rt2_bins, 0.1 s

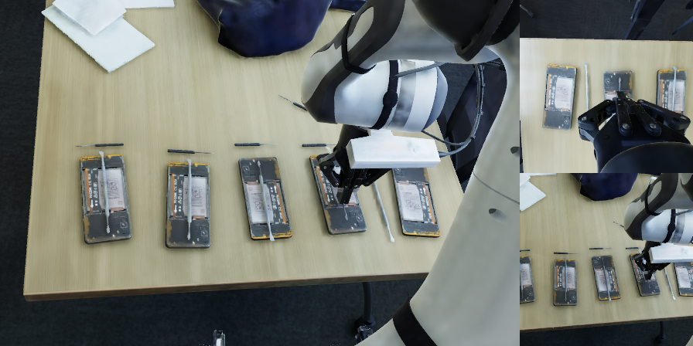R 463 -140 28, -26 -1 -97, -5 100 0, 4. Camera -32 211 850, 53 -21 -82, -9 -98 19

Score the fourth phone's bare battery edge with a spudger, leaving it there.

0 128 128 126 129 128 129 255
